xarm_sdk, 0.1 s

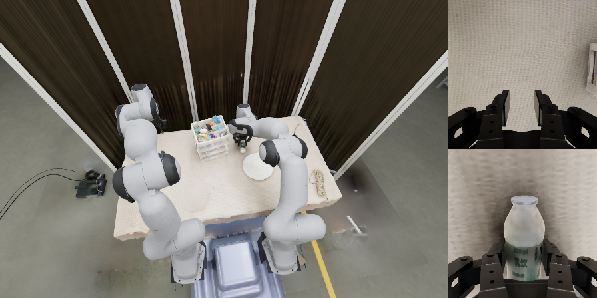R 663 -132 24, -18 0 -98, -1 -100 0, 35. L 608 384 299, 0 1 -100, 23 -97 -1, 27. Camera -195 40 1248, 56 -3 -83, -8 -100 -2
right.set_servo_cartesian([662.7, -132.5, 24.2, -179.9, 10.2, -0.5])
right.set_gripper_position(354)
left.set_servo_cartesian([607.9, 383.7, 298.9, -179.7, 0.1, 13.2])
left.set_gripper_position(272)

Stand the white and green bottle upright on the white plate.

right.set_servo_cartesian([666.0, -133.8, 20.2, -180.3, 10.3, -0.6])
right.set_gripper_position(0)
left.set_servo_cartesian([607.9, 383.6, 299.0, -179.7, 0.1, 13.1])
left.set_gripper_position(269)
